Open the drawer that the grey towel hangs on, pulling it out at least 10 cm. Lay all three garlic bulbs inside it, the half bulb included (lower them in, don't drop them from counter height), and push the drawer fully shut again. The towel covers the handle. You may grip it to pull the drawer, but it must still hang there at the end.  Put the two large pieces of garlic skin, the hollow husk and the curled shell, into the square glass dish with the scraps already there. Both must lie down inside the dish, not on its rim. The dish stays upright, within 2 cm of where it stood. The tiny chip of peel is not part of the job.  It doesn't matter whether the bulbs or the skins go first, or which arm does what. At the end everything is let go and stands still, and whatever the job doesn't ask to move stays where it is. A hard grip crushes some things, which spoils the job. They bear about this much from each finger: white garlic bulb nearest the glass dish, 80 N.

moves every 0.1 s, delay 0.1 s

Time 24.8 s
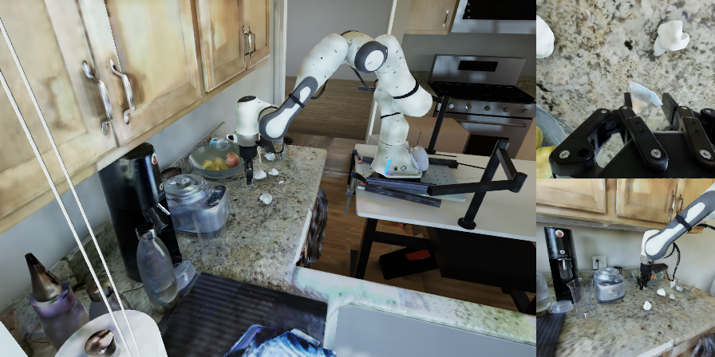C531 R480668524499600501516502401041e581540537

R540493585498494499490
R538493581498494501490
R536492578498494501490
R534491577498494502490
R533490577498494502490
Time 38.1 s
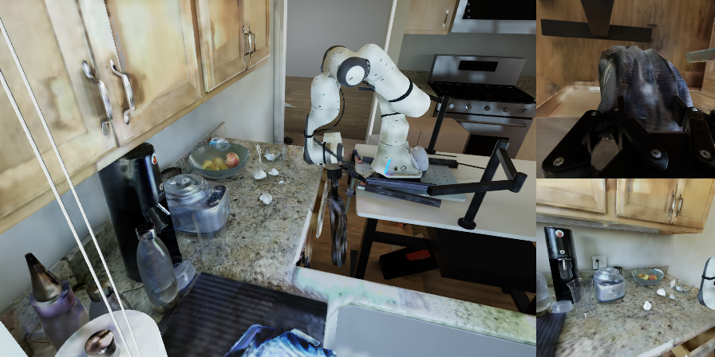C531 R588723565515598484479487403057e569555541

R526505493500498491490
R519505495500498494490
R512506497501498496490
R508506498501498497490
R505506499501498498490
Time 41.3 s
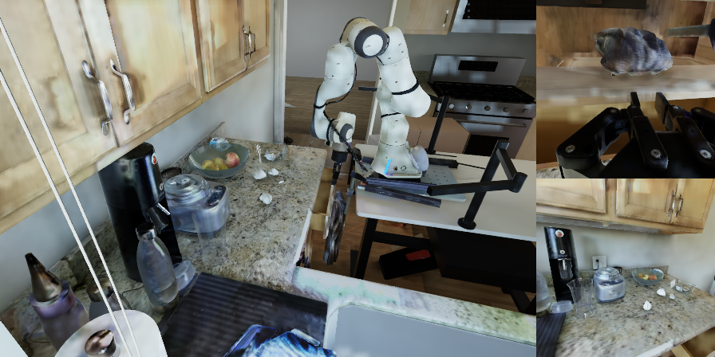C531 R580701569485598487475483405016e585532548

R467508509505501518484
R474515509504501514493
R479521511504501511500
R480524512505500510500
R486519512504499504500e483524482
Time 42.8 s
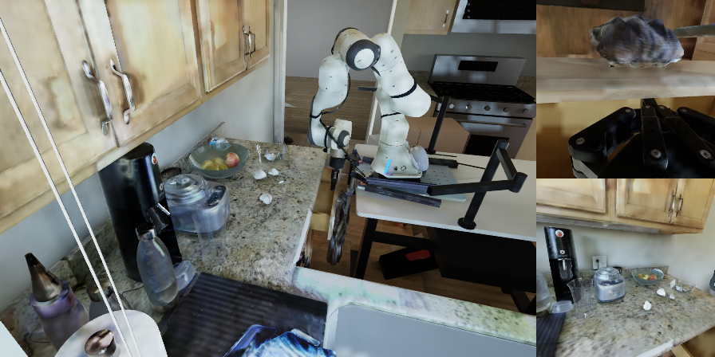C531 R583710567497598482478482404000e578540545

R505496503500500495500
R500496505
R498495505
R497495505
R497495505
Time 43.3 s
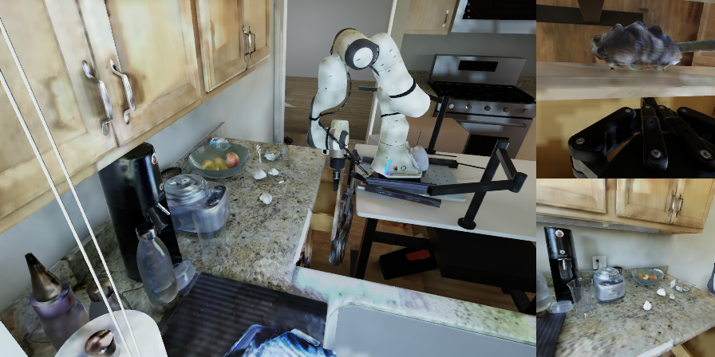C531 R585710567502598481478482404000e577540546

R497496505
R496496504
R496496502
R495497500
R496497499
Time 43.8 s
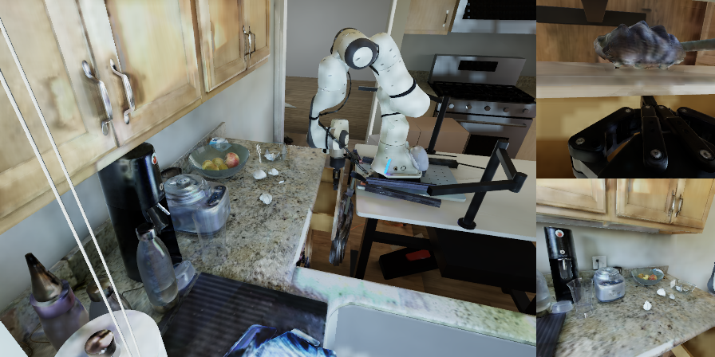C531 R585709568502598482477483404000e578540547

R498498499
hold
hold
hold
hold
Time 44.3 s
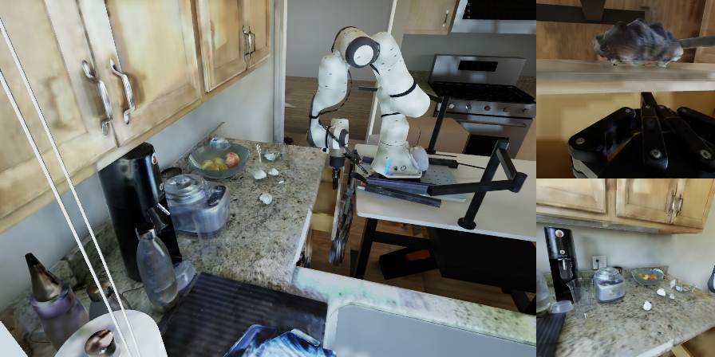C531 R585709568501598482477482404000e579538548

hold
R494491501498500502500
R489480502497501503500
R483467502495501505500
R479457503493502506500
R480447502493502504522
R482440501494501502522
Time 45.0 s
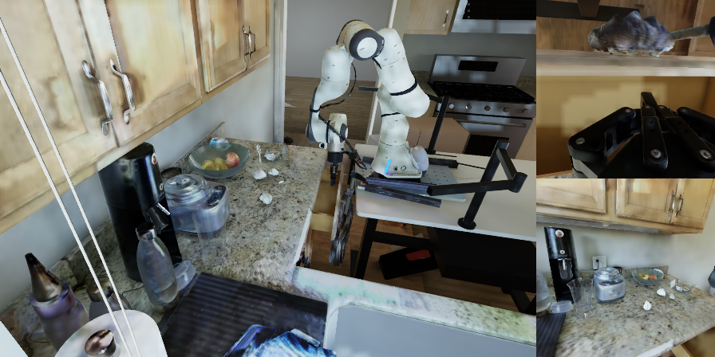C531 R580700569499597477478477405004e587530552

R486434499495501499540
R489430496496500498538
R486430490496500497540
R483431484495500496540e605464534
R469439472498501497540e583476522
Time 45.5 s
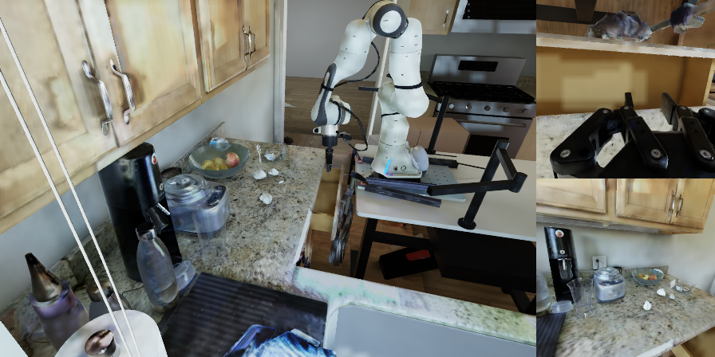C531 R573679571504596474480475405048e610515561

R458447460500501499540e559485511
R447464450503501500531
R441481445505501500522
R438496443506500498514
R434506444507499497505
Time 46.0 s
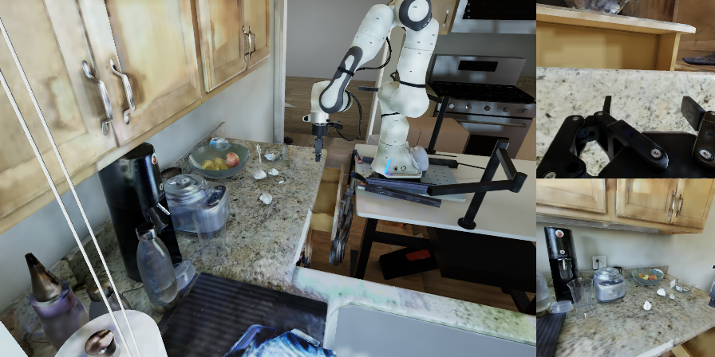C531 R554663555500597477480478405088e625511563

R432512447508499497500
R429516449509500497500
R428518449509500497500
R427519448509500497500
R428519447509499497500
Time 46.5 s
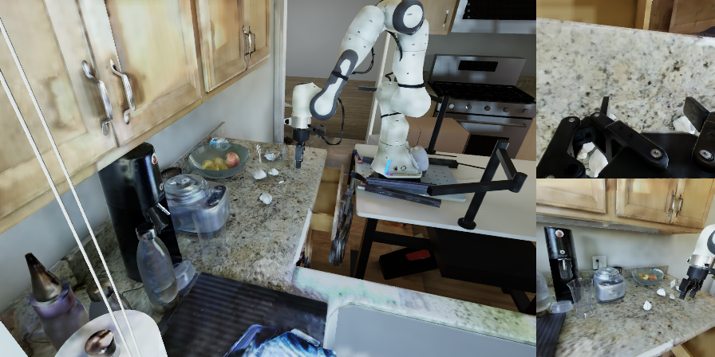C531 R528661535498599487481487403088e611515553

R429520446509499496500
R432519447509499496500
R434519449509499496500
R447519460508500495500
R459519470507500495500
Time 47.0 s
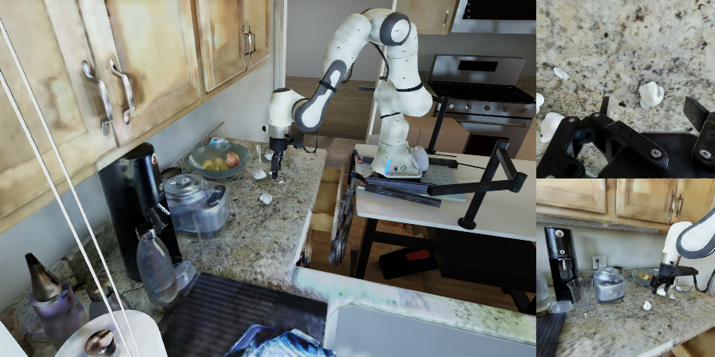C531 R506662518496600494482494402088e598523543

R476519483506500495500
R488517492505500495500
R497515497504499495500
R502513498503499495500
R505512497503499495500
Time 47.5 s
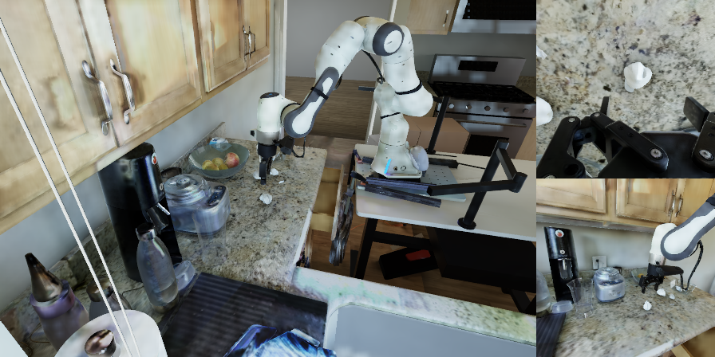C531 R497663513496600498481497402088e592529538

R506512497502499495500
R504511496502500496500
R502509497501500497500
R500505499
hold
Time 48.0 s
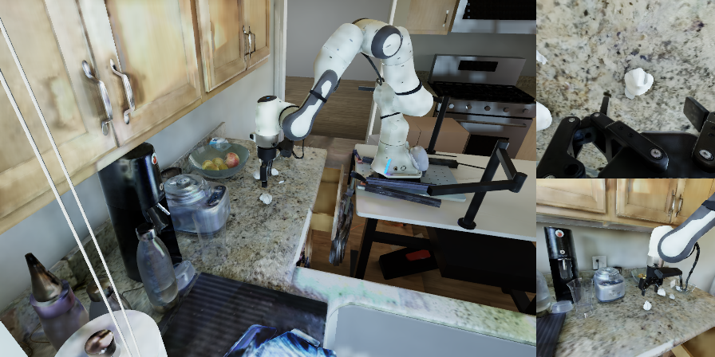C531 R498667512500600500482500402088e591531536

hold
R501498500
R502498499
R502498499
R502498499
R502498499
R502498499
R502498499
R502498499
R502510499499496500493
R502522500500492500493
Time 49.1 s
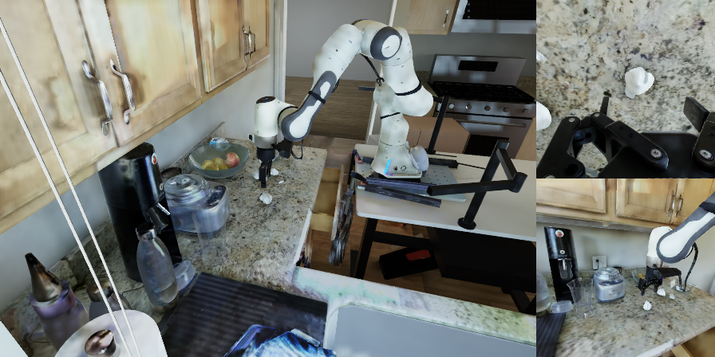C531 R497667512500600500482500402086e589532535

R501535500500491500492
R499545501500492501500
R495547501499494502500
R492546501499496502500
R491539501499497503500
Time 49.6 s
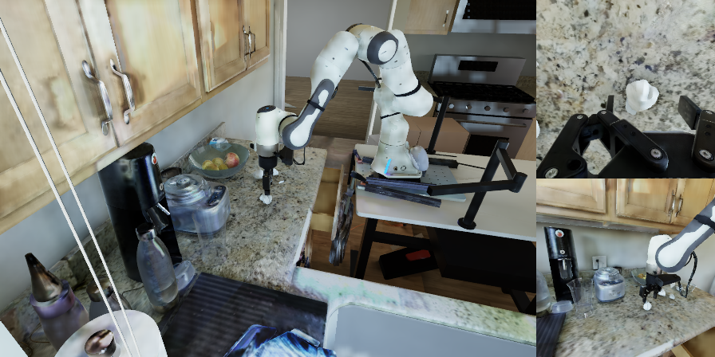C531 R500677512503600501488501401078e587535534

R489533500499498503500
R488523499499498503500
R488515498499498503500
R488510498499497503500
R489507498499498503500
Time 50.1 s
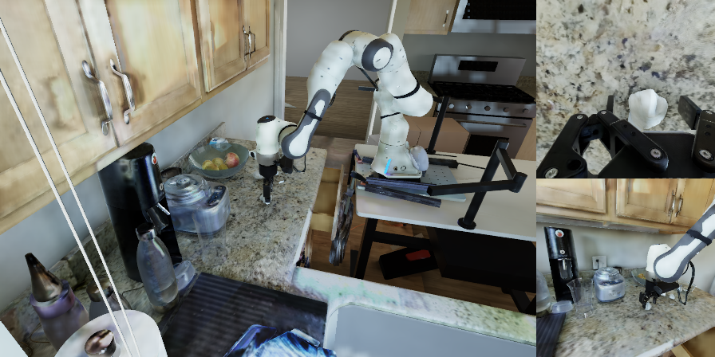C531 R500685513503600501488502401078e583540532

R490507499499498503500
R491508500499498503500
R492508500499498503500
R495506500
R497504500
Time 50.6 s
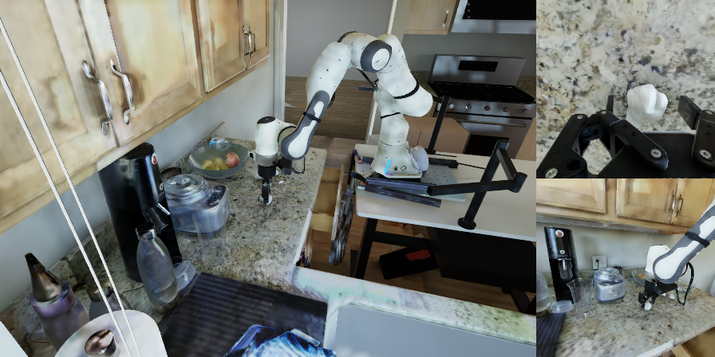C531 R498686512500600500490500400078e582541532

hold
hold
R500498499
R501498500
R501498500
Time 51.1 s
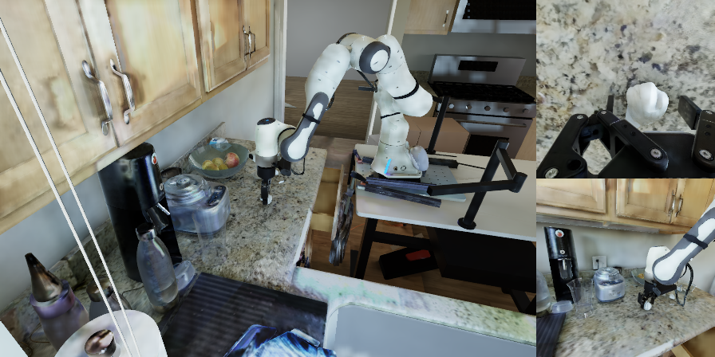C531 R497687512500600500491500400078e581542532

R501498500
R501499500
R501499500
R501499500
R501499500
R501499500500500499460
R501499500500500499460
R501499500500500499460
R501499500500500499460
R502499500500500499460
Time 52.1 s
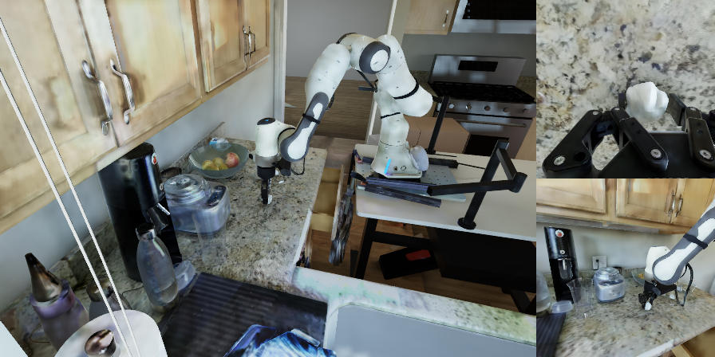C531 R497687512500600500491500400048e581542532

R502499501500500499460
R502499501500500499460
R502499501500500499460
R502499501
R502499501
hold
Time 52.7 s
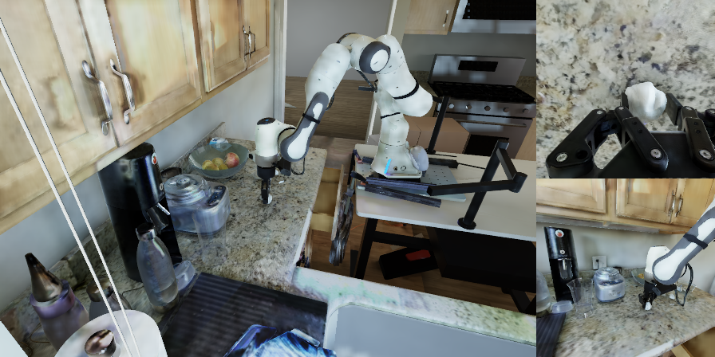C531 R498687512500600500490500400048e581542532

hold
hold
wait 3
R500486500
R500472500
R509450505
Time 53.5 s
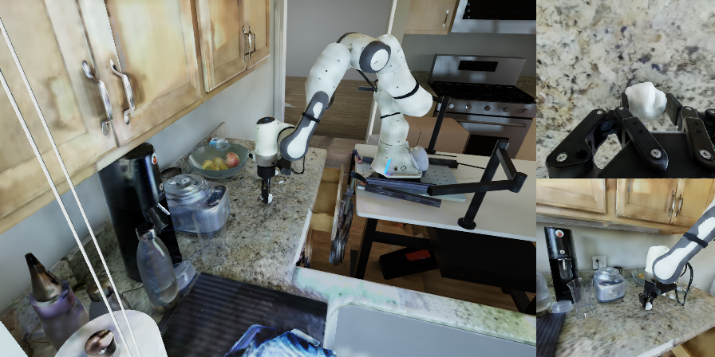C531 R498685512501600500490500400048e583539534

R518434512499500500490
R542444527496501500490
R564459539493502499490
R582480548491502498490
R588492553490503498490
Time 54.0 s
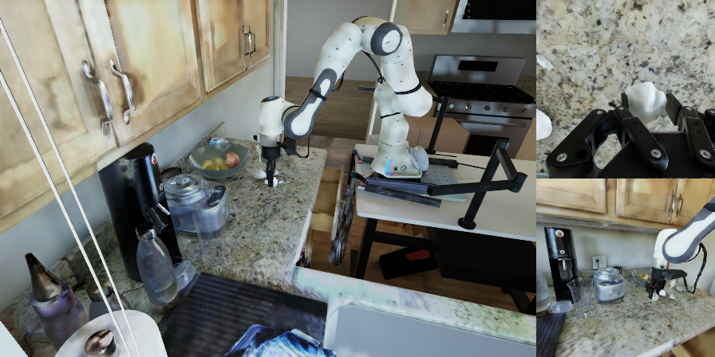C531 R509667519504600492489493401048e594527542

R587497552490503500490
R584497551490503502490
R582496550490503502490
R581495550491503503490
R579495551491504503490
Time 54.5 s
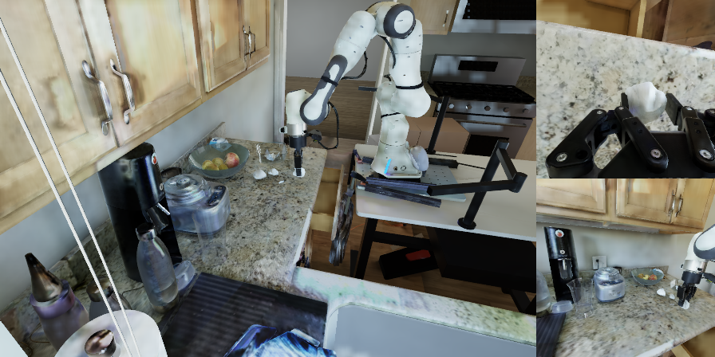C531 R540668538508597476484477404048e609516554

R578495551492504502490
R572504548492504502490
R566511542491504502490
R552523530494504504490
R538532522498504506490
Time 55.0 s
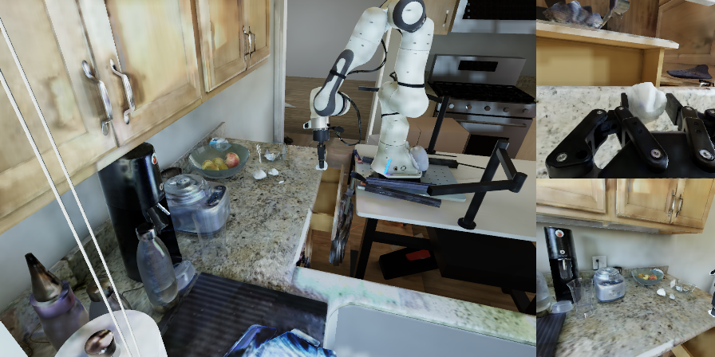C531 R566670553505593463480465409048e619512561

R524542515503503507490
R516551515507503507490
R512558515509502505490
R510563515510501503490
R506564517511501502490
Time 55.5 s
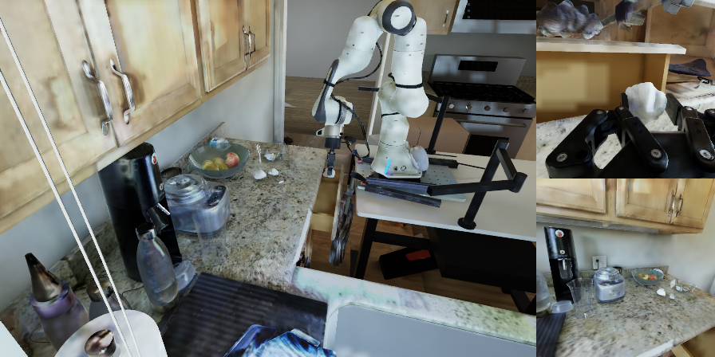C531 R572683553490591459480458411048e607517559

R505564517510500501490
R503559515508500501490
R502555515507500500490
R500551515506500500490
R500548515506501499490
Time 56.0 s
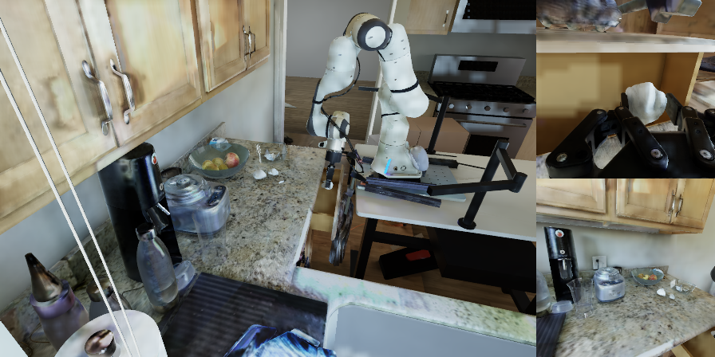C531 R571700554483592464481462410048e587529553

R500546515506501499490
R501545516506501499490
R504543515505500498490
R507542515505500497490
R510539514505499497490
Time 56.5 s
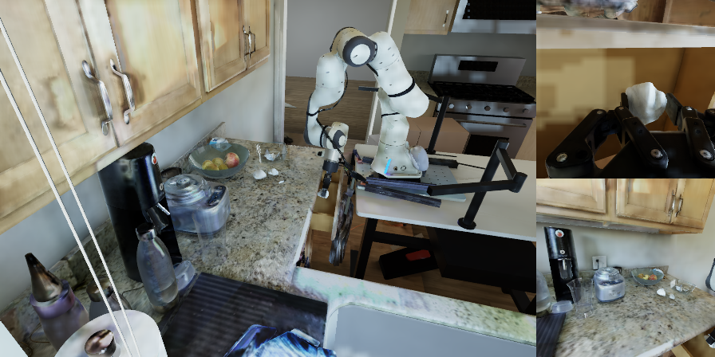C531 R567712554479592466480462410048e576541550

R512537514504499496490
R514533513504499496490
R515531513504500496490
R516529512504500496490
R517528511504499496490
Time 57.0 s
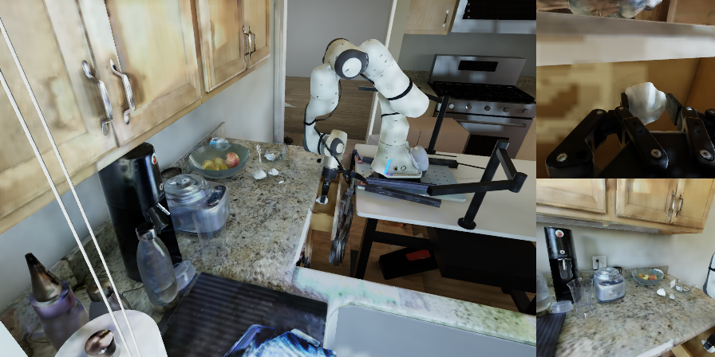C531 R567721555479592466480462410048e570550549

R516522511504499496490
R515517511504499496490
R513512511504499496490
R513509511504500496490
R513508510504500496490
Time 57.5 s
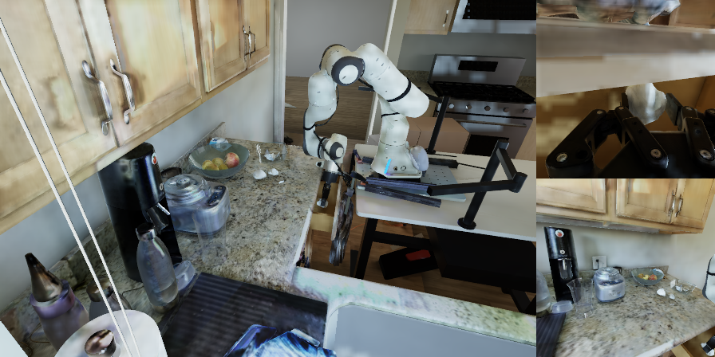C531 R568724555479592466481462409048e568555548

R514507510504500496490
R513507510504499496490
R510505508503499497490
R505502506502500498490
R501500504
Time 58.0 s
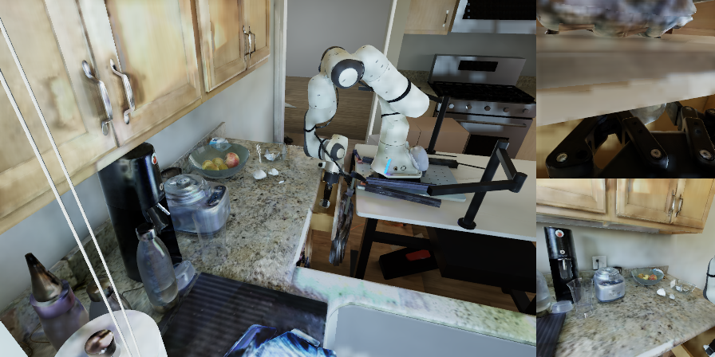C531 R572727557482593469481465408048e567557546

R499499502
R498499501
R498499500
hold
hold
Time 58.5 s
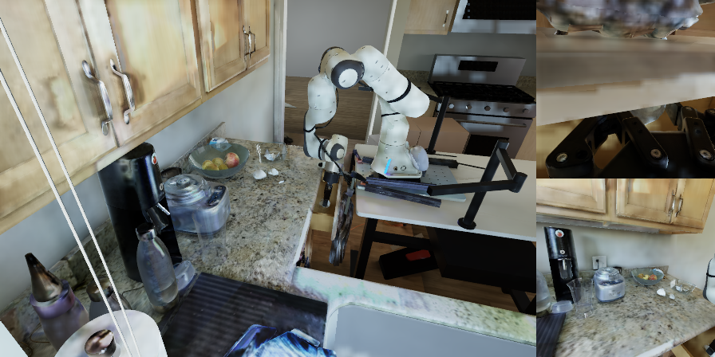C531 R571727558482594469481466408048e567557546

hold
hold
hold
hold
hold
R500499499500500500514
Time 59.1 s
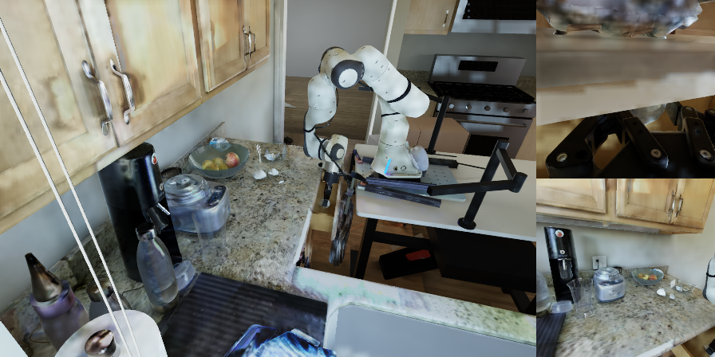C531 R571727558482594469480466408048e567557546

R500499499500500500512
R500499499500500500512
R500499499500500500505
hold
hold
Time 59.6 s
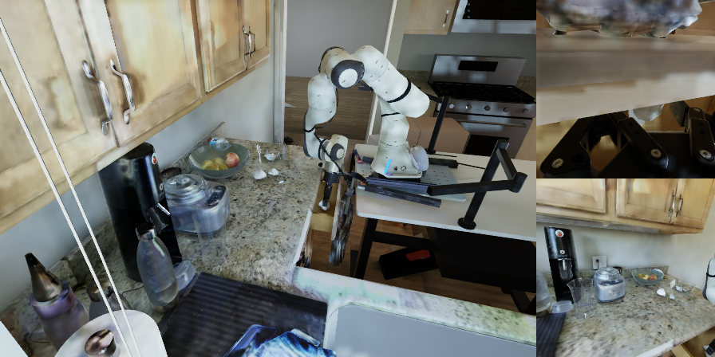C531 R571726557482594469480466408060e568556546

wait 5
R502488500
R502477500
R503465499
R504456498
R505448497498498499500
R506444497498498497500
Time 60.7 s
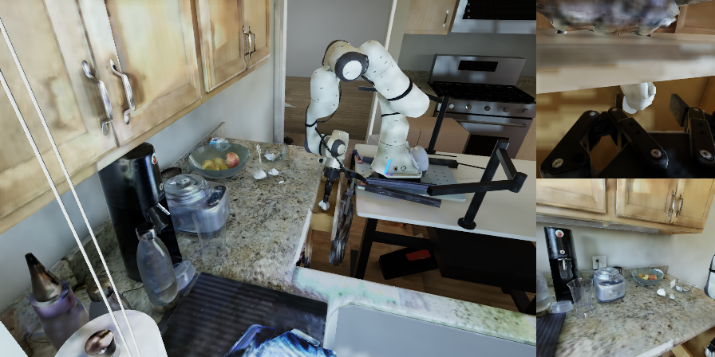C531 R572718558483594471479468408060e573547548

R505440497497497496500
R504438497497497495500
R502436498496497495500
R501434498496497494500
R500433498496497494500
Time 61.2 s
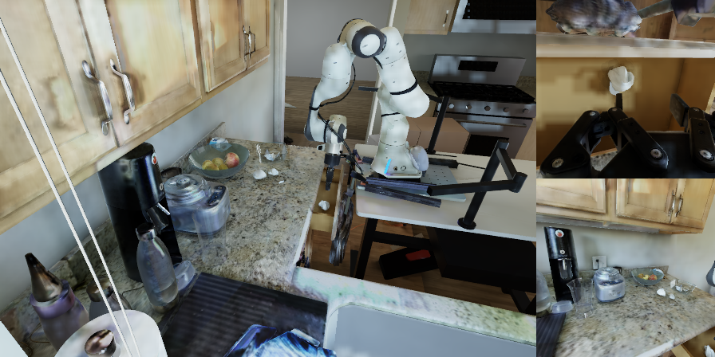C531 R572698558492595469479468408060e589529552

R499432498495497494500
R495433498495497493500
R493434499495497493500
R481441501498498494500
R472447500500498495500
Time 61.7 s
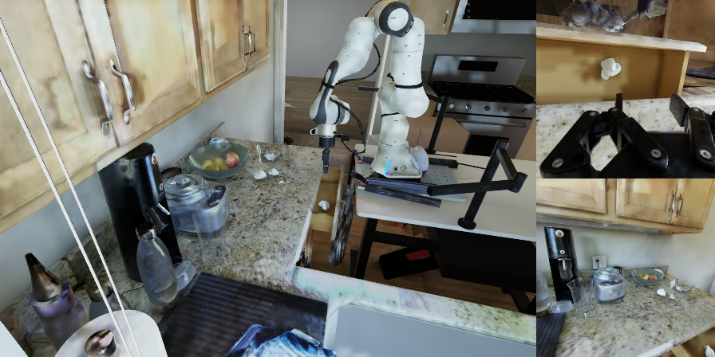C531 R566676560501595468481469407060e612514560

R455462501504497497510
R441477504508497497510
R430492507510496497512
R424503509512495496505
R421512511513495495509
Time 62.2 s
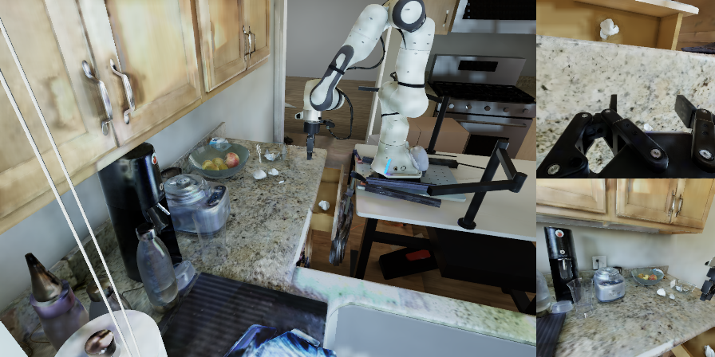C531 R542662563496598478484478404075e619512562

R420518513514495494506
R421521513514495494509
R423521513514495494505
R438521512512496494505
R453520512510497493500
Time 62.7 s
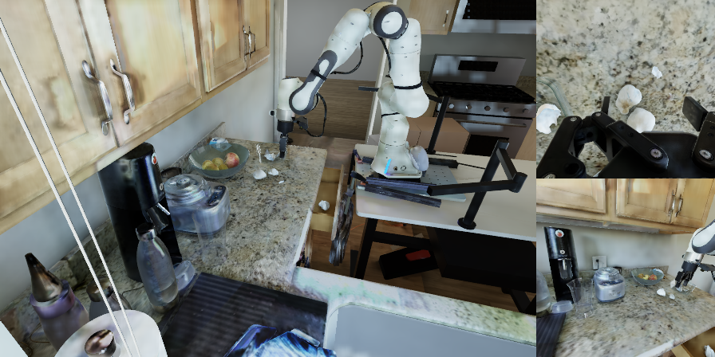C531 R511662566494600494488493401086e602518558

R475518510507497493500
R491516508505498492500
R502514506504498492500
R507512505503498492500
R509511504502498493500
